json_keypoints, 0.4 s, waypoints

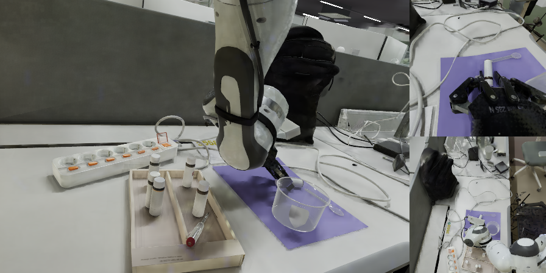R 504 -214 16, -17 -75 -64, -97 23 -2, 39. Camera 78 330 350, 80 -48 -36, -45 -88 18
{"arm": {"points": [523.7, -123.9, 92.6, 532.4, -220.7, 16.3, 475.1, -207.3, 15.4]}}

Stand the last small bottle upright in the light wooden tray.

{"arm": {"points": [500.0, -121.0, 92.5, 505.9, -217.7, 16.0, 449.4, -203.6, 15.9]}}
